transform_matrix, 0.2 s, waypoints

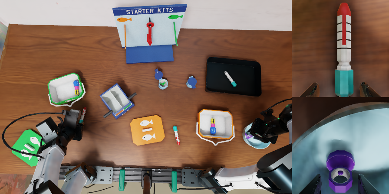R 192 -473 42, -15 11 -98, -57 -82 0, 31. L 220 331 22, 49 -7 -87, -15 -99 -1, 38. Camera 145 6 874, 25 1 -97, 3 -100 0
right matrix: 0.809 -0.568 -0.149 0.192 -0.558 -0.823 0.106 -0.473 -0.183 -0.003 -0.983 0.042; gripper: 0.031
left matrix: 0.859 -0.153 0.489 0.220 -0.136 -0.988 -0.070 0.331 0.494 -0.006 -0.869 0.022; gripper: 0.038

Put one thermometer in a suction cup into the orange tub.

right matrix: 0.810 -0.566 -0.153 0.190 -0.555 -0.824 0.109 -0.471 -0.188 -0.003 -0.982 0.036; gripper: 0.030
left matrix: 0.862 -0.148 0.484 0.221 -0.129 -0.989 -0.072 0.330 0.489 0.000 -0.872 0.016; gripper: 0.039
